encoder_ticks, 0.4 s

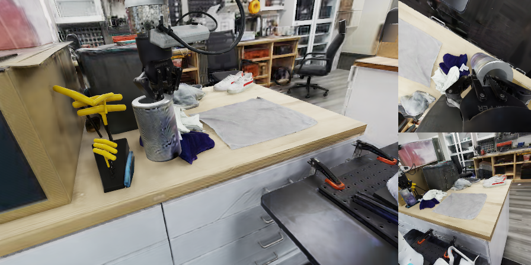R joints 27 16 23 -113 -9 126 28, 388 448 192, -1 -4 -100, -45 89 -3, 20. Camera -104 561 374, 82 -33 -47, -40 -91 -6
2358,2231,2315,764,1942,3480,2362,20

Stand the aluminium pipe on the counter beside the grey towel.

2351,2203,2324,786,1968,3452,2335,0
